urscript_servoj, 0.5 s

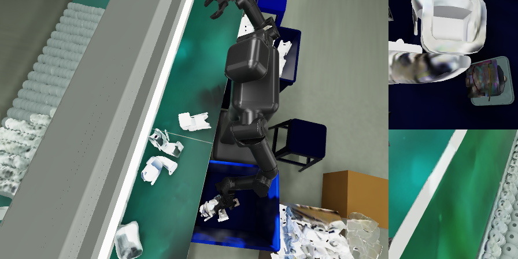R joints 29 -35 -75 -123 -9 50 92, 266 -556 614, 73 36 -58, 46 -89 2, 94. L joints 38 34 -3 -75 -51 38 -27, -14 626 85, -7 57 -82, -89 -40 -20, 94. Camera 208 513 1602, 4 -29 -96, -99 -12 0
servoj([0.5006, -0.6071, -1.3089, -2.1403, -0.1501, 0.8651, 1.6112]) # right
rq_move(0) # right
servoj([0.6550, 0.5956, -0.0534, -1.3041, -0.8969, 0.6687, -0.4714]) # left
rq_move(0) # left

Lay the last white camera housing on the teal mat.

servoj([0.6226, 0.6043, -0.0830, -1.2778, -0.8799, 0.6893, -0.4817]) # left
rq_move(6) # left
